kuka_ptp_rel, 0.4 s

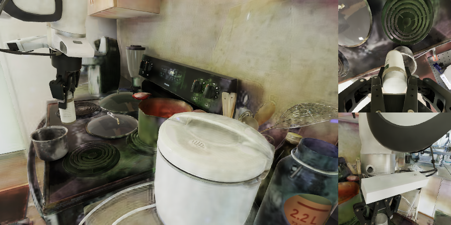R joints 11 -24 10 -138 18 111 40, 357 205 181, -13 20 -97, -47 -88 -11, 42. Camera 352 -399 392, 50 77 -39, 85 -52 8

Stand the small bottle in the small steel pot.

PTP_REL {A1 0.24, A2 -5.15, A3 1.87, A4 -5.32, A5 2.88, A6 2.11, A7 6.41}
GRIP(2.5)
